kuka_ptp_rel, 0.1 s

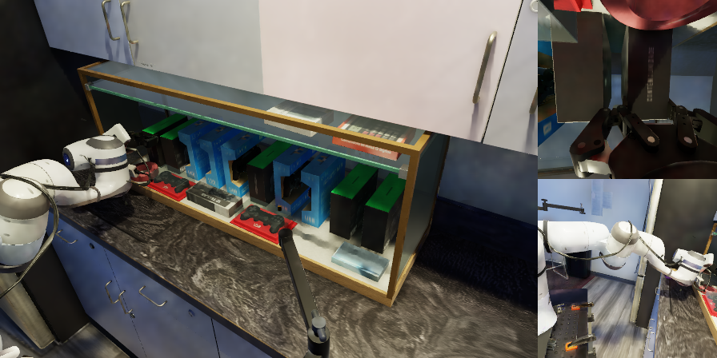R joints 20 87 -62 -38 -29 169 95, 983 -10 163, 88 -41 -24, 42 91 0, 63. Camera -252 -552 793, 83 8 -56, 6 -100 -6

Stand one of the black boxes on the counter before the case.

PTP_REL {A1 0.94, A2 -0.89, A3 -0.45, A4 -1.73, A5 -0.34, A6 0.62, A7 0.26}
GRIP(23.3)
